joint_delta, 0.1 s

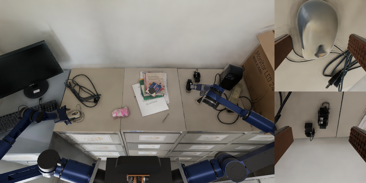R joints 25 7 -121 -96 -80 65, 527 -416 197, 57 -7 -82, 12 99 -1, 74. L joints 7 -35 -129 74 -51 55, 383 496 44, 42 -11 -90, 86 37 36, 74. Camera -91 -1 1134, 53 1 -85, 1 -100 -1

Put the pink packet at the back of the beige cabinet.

R500500500500500500502 L389465501492386506501
